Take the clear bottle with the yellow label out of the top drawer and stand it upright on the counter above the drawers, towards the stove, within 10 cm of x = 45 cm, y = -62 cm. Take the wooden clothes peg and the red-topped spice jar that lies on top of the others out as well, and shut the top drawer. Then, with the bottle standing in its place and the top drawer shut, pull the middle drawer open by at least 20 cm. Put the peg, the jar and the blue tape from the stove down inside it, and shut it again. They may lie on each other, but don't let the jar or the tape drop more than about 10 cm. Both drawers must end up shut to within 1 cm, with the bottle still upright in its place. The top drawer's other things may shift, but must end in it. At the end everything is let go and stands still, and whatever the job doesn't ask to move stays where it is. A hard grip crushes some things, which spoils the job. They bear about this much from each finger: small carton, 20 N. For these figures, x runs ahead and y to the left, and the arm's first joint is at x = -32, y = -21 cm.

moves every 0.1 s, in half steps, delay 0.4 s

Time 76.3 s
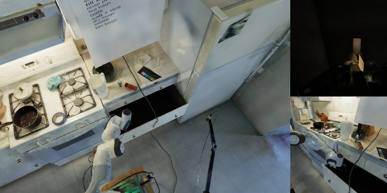C563 R449966399485599492594516529010e439827313

R510502509500498496524
R508502505501498497524
R506504504501500497524
R503504501499500498522
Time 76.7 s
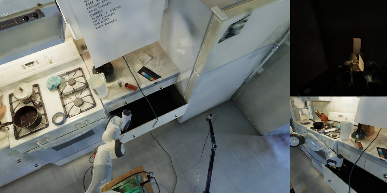C563 R449967399486599493594516529010e439829312

R500502500500500500513
hold
hold
hold
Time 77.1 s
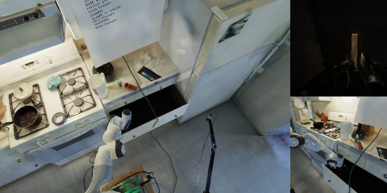C563 R450967400487599493595514529025e440830311

hold
hold
hold
hold
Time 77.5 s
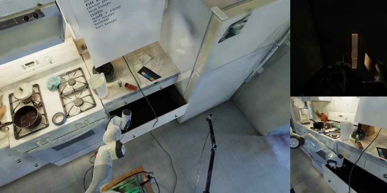C563 R450968400487599493595514529034e440830311

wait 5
R501476497
R502454495
R503426490
R501404487
R500370477
R498344467
R498326456
R497366454
R502362448
